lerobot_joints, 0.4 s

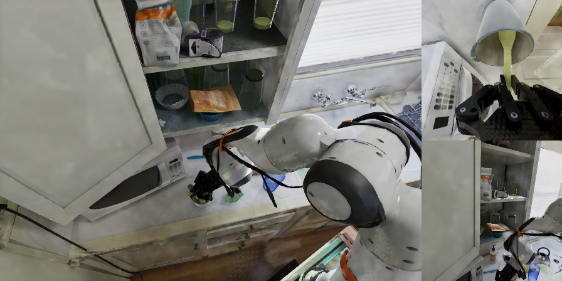R joints -7 22 17 -132 85 146 -141, 518 194 141, 20 67 -71, -95 31 3, 18. Camera 171 317 1046, 49 -30 -82, -52 -86 0
{"j1.pos": -6.9, "j2.pos": 22.4, "j3.pos": 17.4, "j4.pos": -132.3, "j5.pos": 85.1, "j6.pos": 146.2, "j7.pos": -141.2, "grip.pos": 20}

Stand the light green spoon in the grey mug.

{"j1.pos": -6.3, "j2.pos": 24.6, "j3.pos": 17.5, "j4.pos": -130.5, "j5.pos": 85.8, "j6.pos": 148.2, "j7.pos": -143.3, "grip.pos": 0}
